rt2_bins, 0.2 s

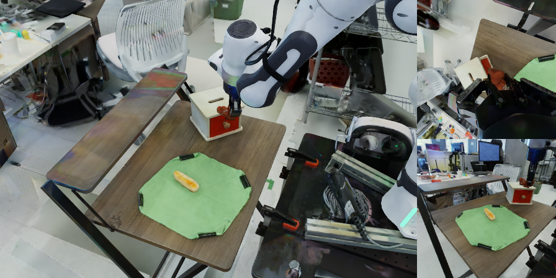R 556 -91 165, 15 -30 -94, -42 84 -34, 41. Camera 204 800 874, 33 -67 -66, -90 -44 0

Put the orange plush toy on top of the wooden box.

0 140 118 134 127 129 100 251
